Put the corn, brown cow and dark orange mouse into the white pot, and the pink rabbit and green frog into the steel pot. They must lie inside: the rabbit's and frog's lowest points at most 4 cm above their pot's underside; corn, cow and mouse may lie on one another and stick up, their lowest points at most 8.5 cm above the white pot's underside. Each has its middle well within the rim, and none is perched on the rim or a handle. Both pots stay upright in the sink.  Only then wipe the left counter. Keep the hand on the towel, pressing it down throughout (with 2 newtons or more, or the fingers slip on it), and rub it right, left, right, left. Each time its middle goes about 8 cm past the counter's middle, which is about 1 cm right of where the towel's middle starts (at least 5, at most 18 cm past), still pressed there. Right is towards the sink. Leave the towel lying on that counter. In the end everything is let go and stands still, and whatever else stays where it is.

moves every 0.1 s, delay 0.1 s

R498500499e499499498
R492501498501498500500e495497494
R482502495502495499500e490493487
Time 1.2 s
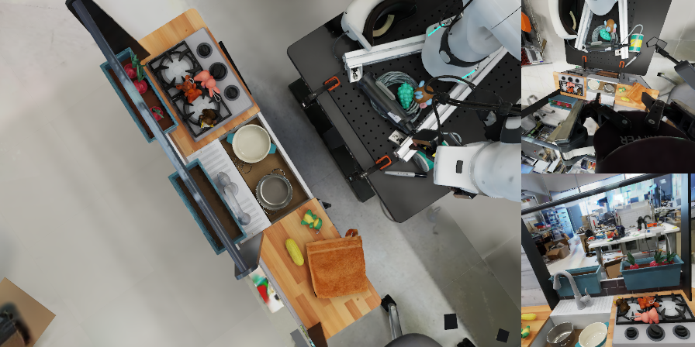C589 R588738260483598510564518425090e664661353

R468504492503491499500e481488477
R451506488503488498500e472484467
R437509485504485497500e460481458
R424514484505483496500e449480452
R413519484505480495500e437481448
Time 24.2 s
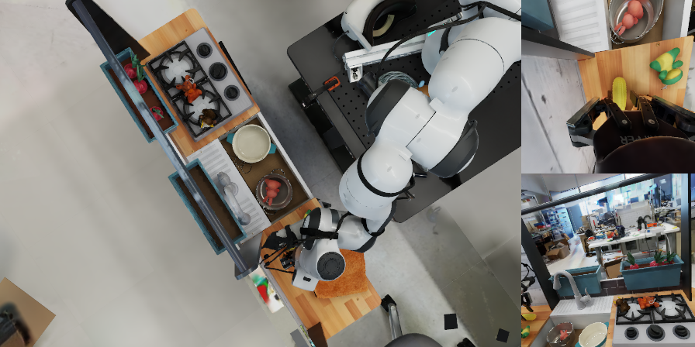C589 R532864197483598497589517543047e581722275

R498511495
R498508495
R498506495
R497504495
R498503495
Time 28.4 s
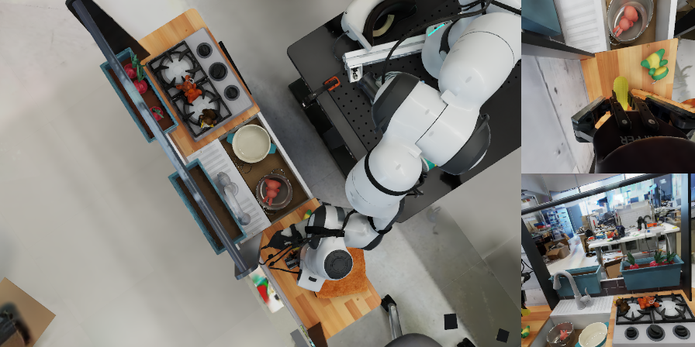C589 R534856197482598495589518542029e582713276

hold
R499501513500502499490
R497500526500504498490
R495499540500507497490
R493497547499508497490
R492496550498509496490
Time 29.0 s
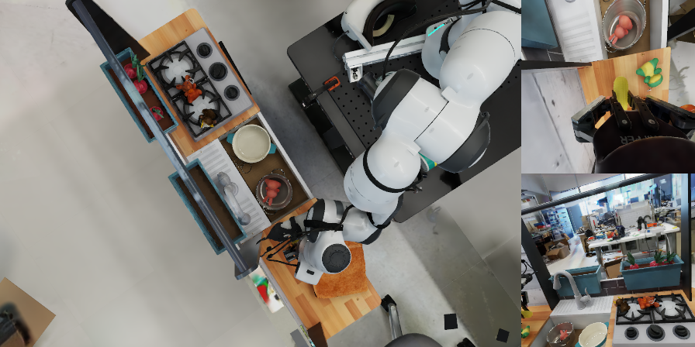C589 R533857206483599498591516538029e581711278

R496496537498506497490
R495496535498507497490
R494497536498507497490
R492498540498508497490
R493499531498506497490
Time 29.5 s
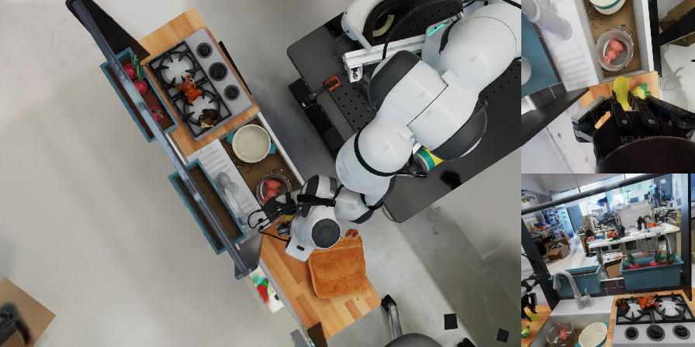C589 R529857222486599499595513529029e577706284

R490500532498507497490
R487501532497508497490
R484502536497509496490
R487502528497507497490
R485503528497507497490
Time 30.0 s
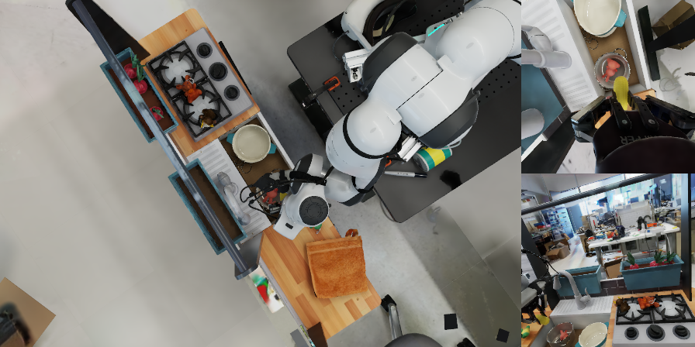C589 R524858237489599501597511519029e573704291

R484503528497507497490
R481504531497507496490
R484503523497505497490
R483504525497506496490
R482505526497506496490
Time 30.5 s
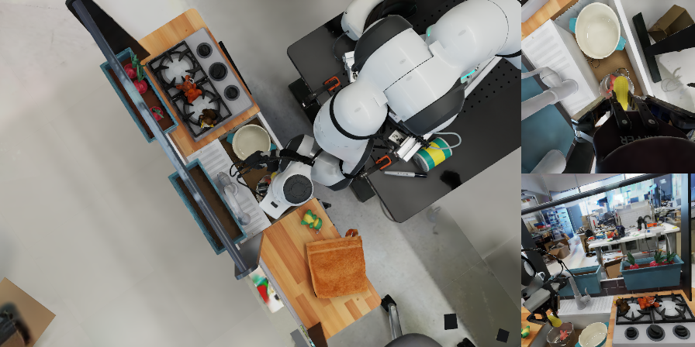C589 R517859249491600502599509510029e569703297

R481507529496507495490
R485507522496505496490
R484509523497506496490
R483511524497506495490
R481512527497507495490
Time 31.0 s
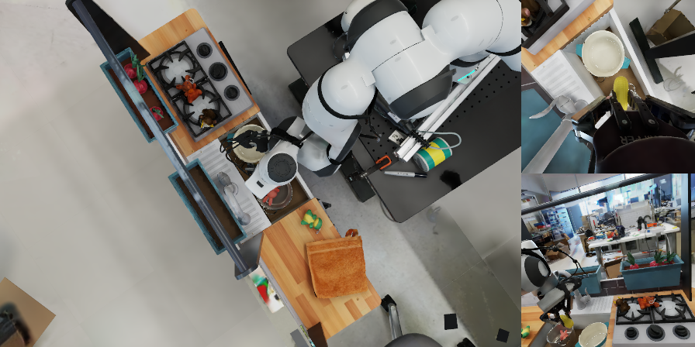C589 R510860262493600502600507501029e565704305

R484512520497505495490
R481514522497506495490
R479515523497506495490
R475517527497507495490
R480516518497505496490
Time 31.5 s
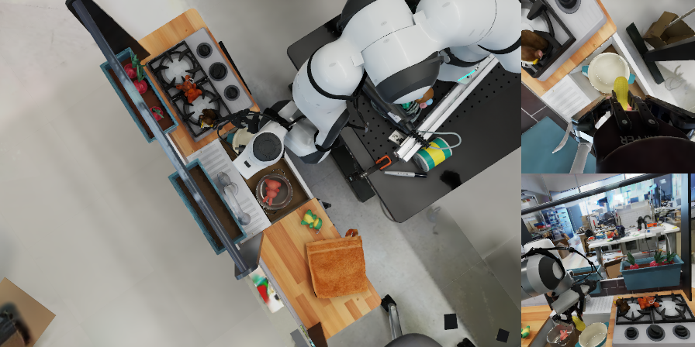C589 R504862275497600503600504492029e561706312

R481525516497504496490
R483533512497503496490
R486531505497502497490
R489536499497501497490
R491537495497500498490
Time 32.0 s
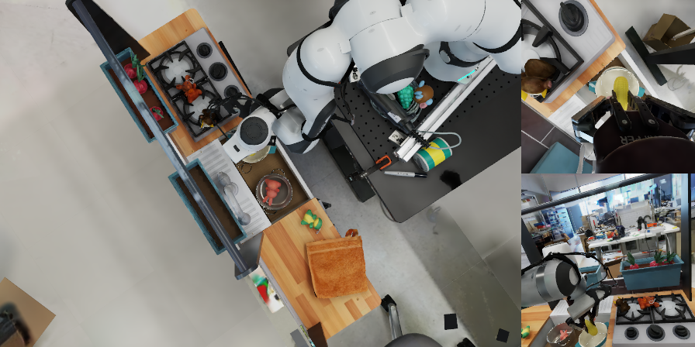C589 R500869283499600503599502487029e558711316

R492537493497500498490
R492530493497500499490
R491528493497500499490
R491525493497499500490
R491523493497499500490
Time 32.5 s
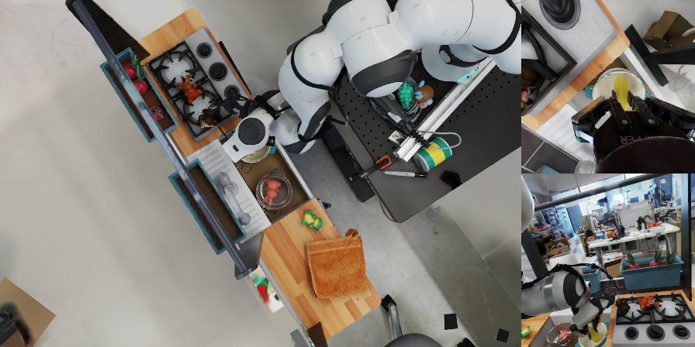C589 R500877283500600503599500486029e556719316

R492522493497499500490
R492521493497499500490
R492518493497499500490
R492518493497499500490
R492518493497499500490
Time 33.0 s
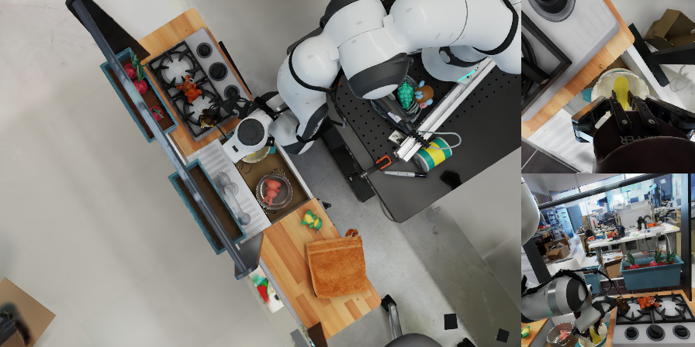C589 R500881283501600503599500486029e555722316

R492518493
R492516493497500500514
R493513494497500500510
R493511494497500500510
R493510494
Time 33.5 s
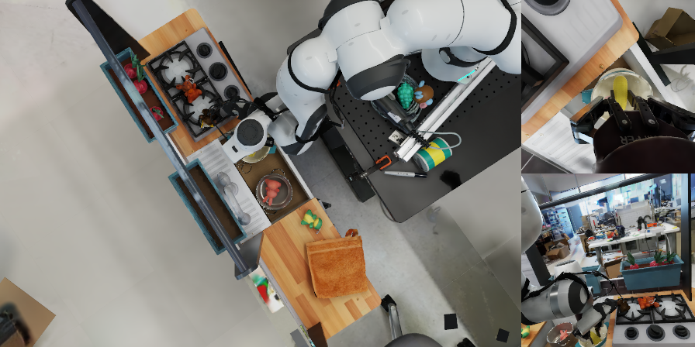C589 R499883283501600502599500486039e555725316

R494510494
R494510494
R495509494
R497507494
R498504495
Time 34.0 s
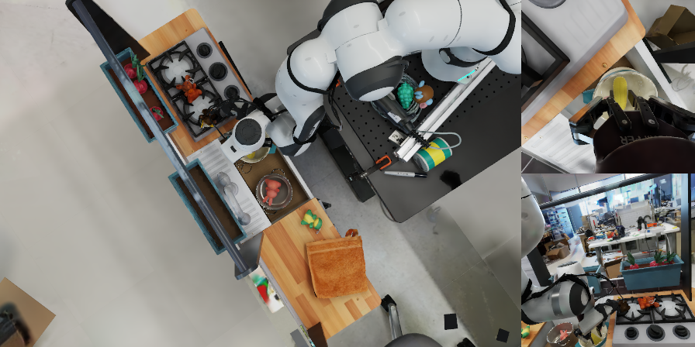C589 R498885282501600501599499487039e555727316

R499501497
hold
R500498501
R501498501
R501498501
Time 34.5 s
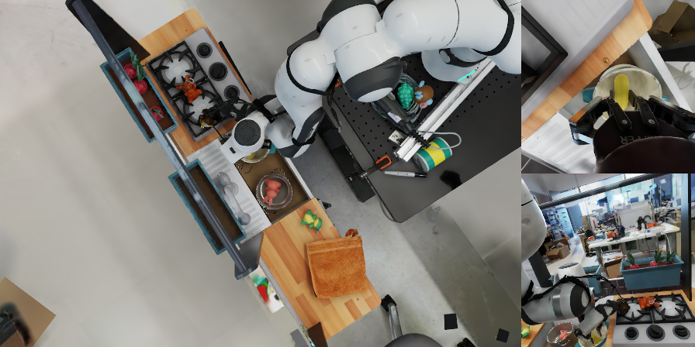C589 R497886281500600500599500487039e555728316

R501498501
R502498501
R502498501
R502498501
R502498501
R502498501
R502498501
R502498501
R501498501
R501498501
R500498501
R500498501
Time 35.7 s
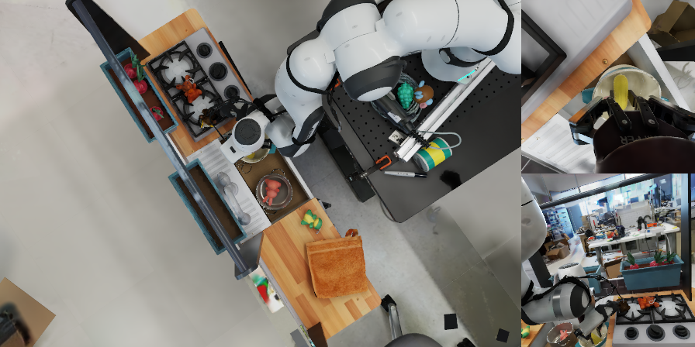C589 R498885281501600500599499486039e554728316

hold
R500486500
R500474500
R500453500500500501505
R501437501500500501505
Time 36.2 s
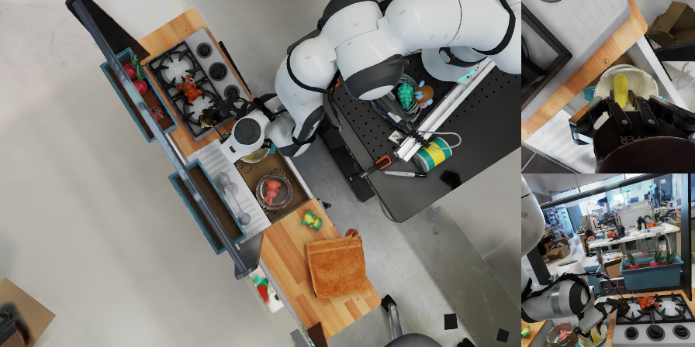C589 R497880281500600499599500487040e555722317

R502425503500500501510
R503420505500500501506
R491427515500500500511
R480436524501500500506
R470456529501500499513
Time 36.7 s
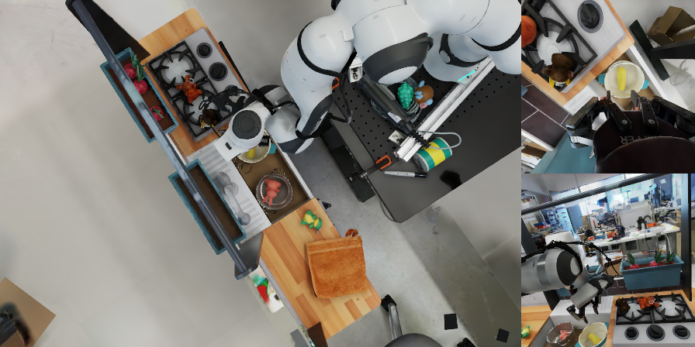C589 R492854282495600497599504487056e559705322

R466475530500501499507
R464489526500501499506
R473498515
R471502511499500498506
R470505507499500498506
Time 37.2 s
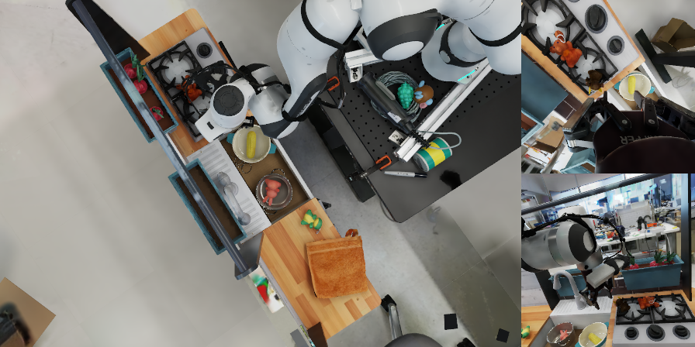C589 R481845293494600498599506487064e560699329

R468506507499501498505
R469508508
R472509506
R479509502
R482509500499501499500
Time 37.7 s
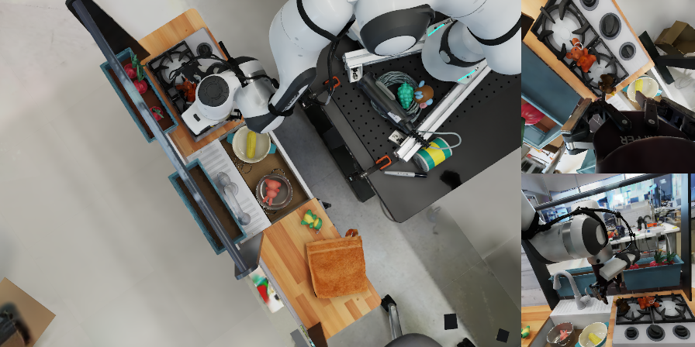C589 R473844298494600498599506487069e559702332

R484509499
R484508500
R484508501
R484508501
R485508501
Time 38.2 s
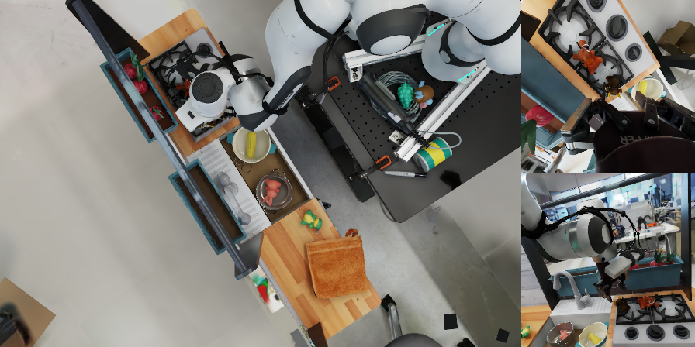C589 R469844299493600498599507487069e558704333

R487508500
R489508498
R491508497
R493508496
R494508496
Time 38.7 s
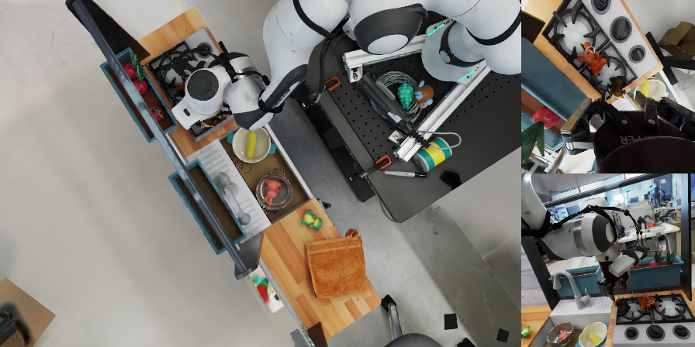C589 R467844300493600498599507487069e557706333

R495508496
R494507497
R493504498
R494501499
R496499500
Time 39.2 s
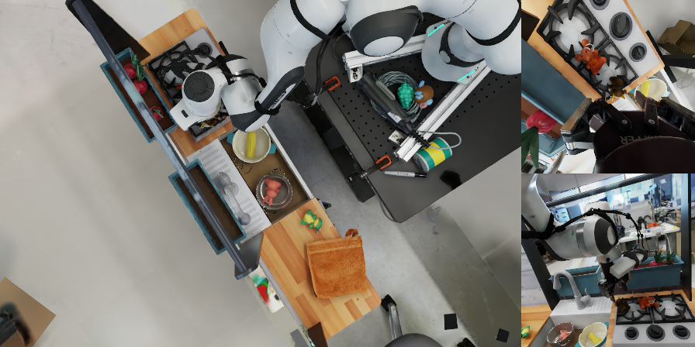C589 R466846299495600497599505486069e556708333

R499498500
hold
R502499500
R502499500
R502499500
R502499500
R502499500
R502499500
R502499500
R502499500
R501510500
R500519500
R499522500
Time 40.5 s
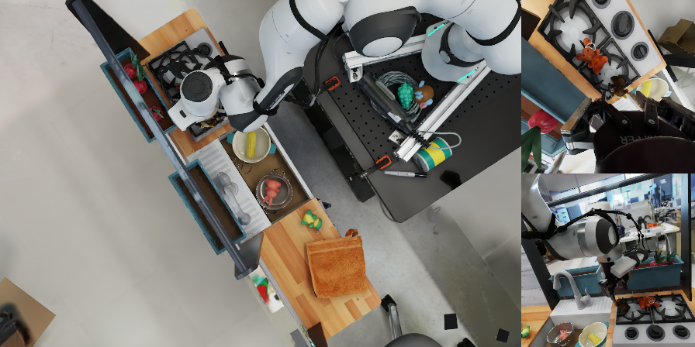C589 R466847299495600497599504486069e556710333

R497525500
R492524500
R489522500
R488520500500499504500
R487518500500499504500
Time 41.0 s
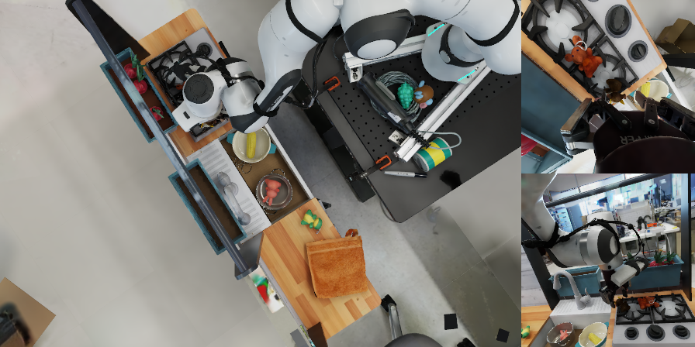C589 R468854299498600496599502486069e555714333

R488514500500499504500
R488513501501500504500
R488513501501500504500
R488514501501500504500
R488514501501500504500
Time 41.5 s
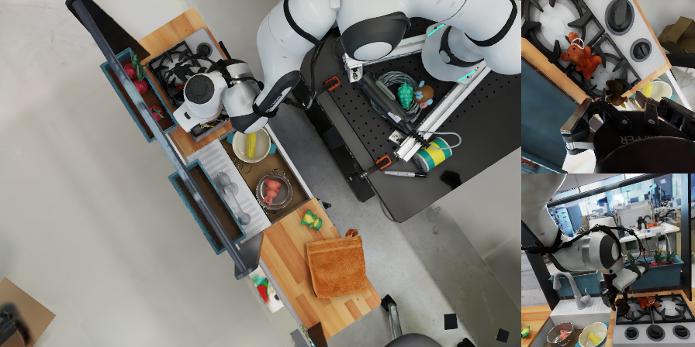C589 R468857299498600496599502486069e554716333

R488512501501500504500
R488509501501499504500
R488507501501499504500
R488505501501499504500
R489505501501500504500
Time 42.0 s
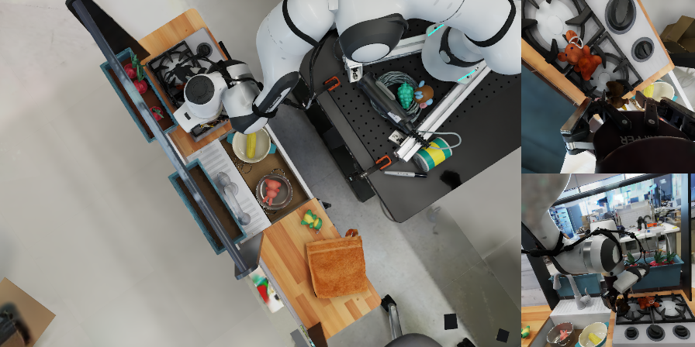C589 R468859299498600495599502486069e553718333

R489505501501500504500
R491506501501500503500
R494505500
R496503500
R498501500
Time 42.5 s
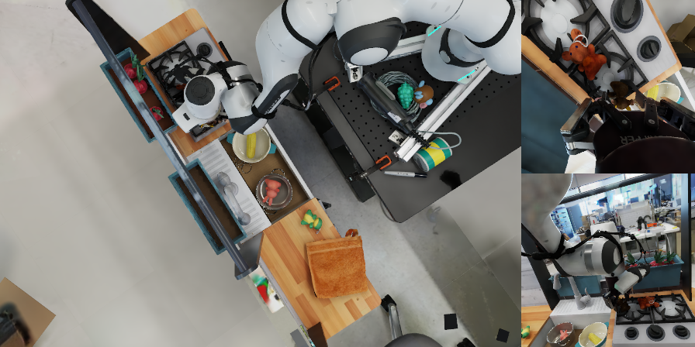C589 R465860299495600496599505487069e553720332

hold
R500498501
R501498501
R502499501
R502499501
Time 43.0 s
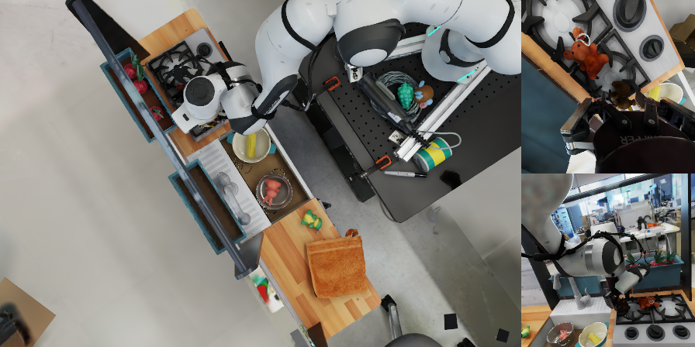C589 R465860299494600496599505487069e553721331

R502499501
R502499501
R502499501
R502499501
R502499501500500500460
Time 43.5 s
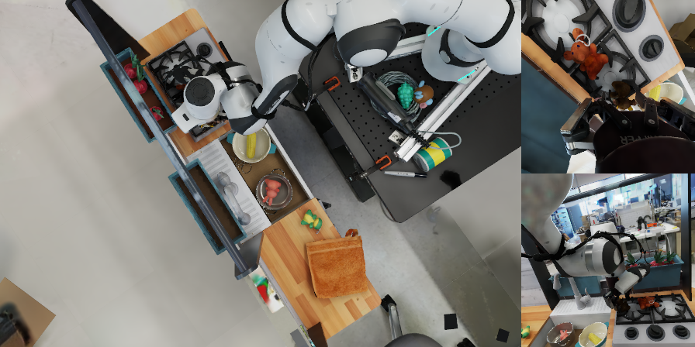C589 R465860299494600496599505486069e553721331

R502499501500500500460
R502499500500500500460
R502499500500500500460
R502499500500500500460
R502499500500500499463
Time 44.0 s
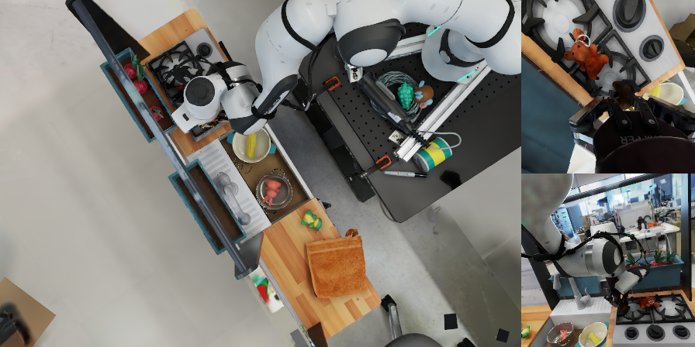C589 R464860299494600496599506486034e553720331

R503499500500500499466
R503499500500500499466
R503499500500500499466
R502499500
R502499500
R502499500
hold
R502488500
R503476500
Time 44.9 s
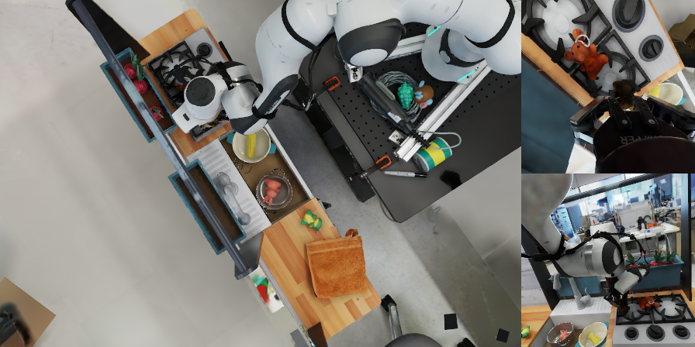C589 R465860299494600496599506487034e553719332

R504468500
R505463499
R505471499
R504482499
R503492499
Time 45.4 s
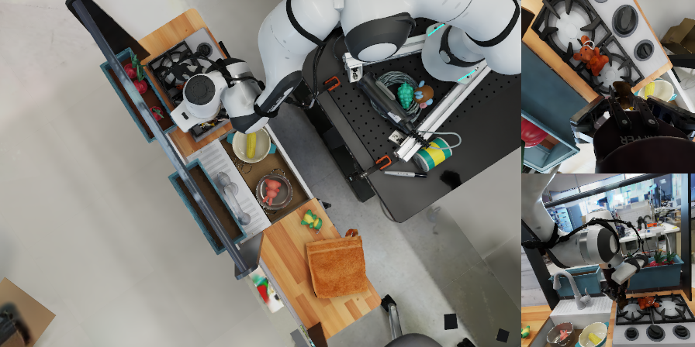C589 R466850299494600498599506487034e555712332

R502498498
R500500497
R498499497
R497498497
R497499498
